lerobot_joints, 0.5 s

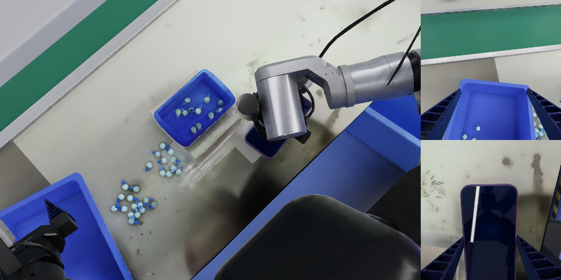R joints -33 -62 47 -118 -48 91 48, 275 -299 47, 4 -26 -96, -99 -17 0, 79. L joints -8 8 7 -138 15 84 91, 439 211 221, 81 -14 -58, -15 -99 3, 103. Camera 160 17 1104, 17 -16 -97, -69 -73 0
{"right_j1.pos": -32.7, "right_j2.pos": -61.9, "right_j3.pos": 47.5, "right_j4.pos": -118.1, "right_j5.pos": -47.6, "right_j6.pos": 90.7, "right_j7.pos": 48.0, "right_grip.pos": 77, "left_j1.pos": -8.1, "left_j2.pos": 8.0, "left_j3.pos": 6.8, "left_j4.pos": -138.1, "left_j5.pos": 14.7, "left_j6.pos": 83.8, "left_j7.pos": 91.1, "left_grip.pos": 100}

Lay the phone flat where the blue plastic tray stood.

{"right_j1.pos": -42.9, "right_j2.pos": -39.6, "right_j3.pos": 56.8, "right_j4.pos": -116.6, "right_j5.pos": -42.8, "right_j6.pos": 105.5, "right_j7.pos": 67.3, "right_grip.pos": 37, "left_j1.pos": -8.1, "left_j2.pos": 8.0, "left_j3.pos": 6.8, "left_j4.pos": -138.1, "left_j5.pos": 14.7, "left_j6.pos": 83.8, "left_j7.pos": 91.1, "left_grip.pos": 100}
